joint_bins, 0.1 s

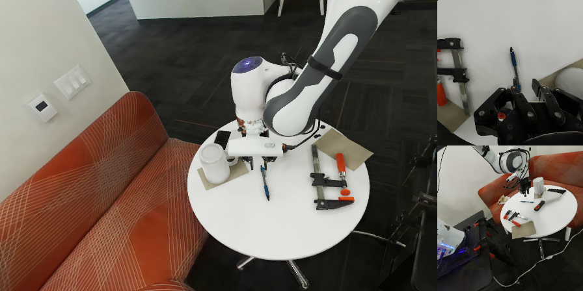R joints -7 47 19 -104 -19 147 88, 614 131 81, -4 6 -100, 92 39 -1, 38. Camera 364 535 703, 49 -50 -72, -83 -53 -19

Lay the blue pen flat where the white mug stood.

130 127 127 126 124 129 126 110
